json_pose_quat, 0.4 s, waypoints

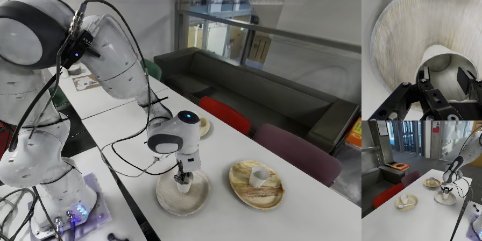R 393 -192 89, 0 0 -100, 93 36 0, 44. Camera 100 -523 765, 48 61 -63, 80 -60 3
{"arm": {"position": [0.393, -0.192, 0.089], "rotation": [0.001, -0.566, -0.824, -0.001], "gripper": 0.044}}

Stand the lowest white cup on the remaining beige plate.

{"arm": {"position": [0.395, -0.194, 0.081], "rotation": [0.001, -0.577, -0.816, 0.003]}}
